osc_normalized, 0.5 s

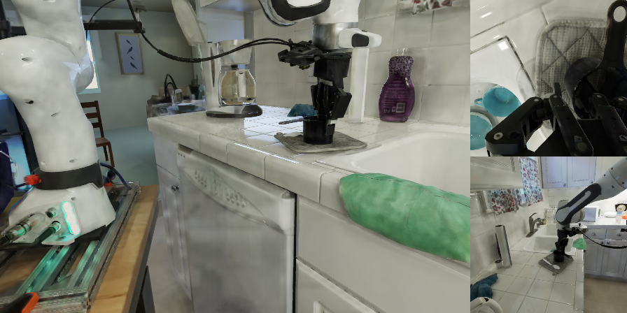R 567 -13 52, 1 10 -99, -5 99 10, 26. Camera 271 -630 185, 13 95 -29, 99 -14 -5

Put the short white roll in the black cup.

[0.004, 0.008, 0.179, 0.004, -0.002, -0.006, 0.39]
